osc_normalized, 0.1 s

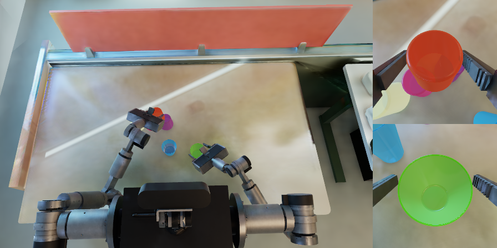R 360 -102 83, 54 39 -75, 59 -81 0, 92. L 545 109 159, 61 -29 -74, -43 -90 0, 62. Camera -23 -19 1367, 38 -2 -92, -3 -100 1

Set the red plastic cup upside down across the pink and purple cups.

[0.000, 0.001, 0.007, 0.000, 0.000, 0.000, -0.50, -0.001, 0.002, -0.002, 0.000, 0.000, 0.000, -0.67]
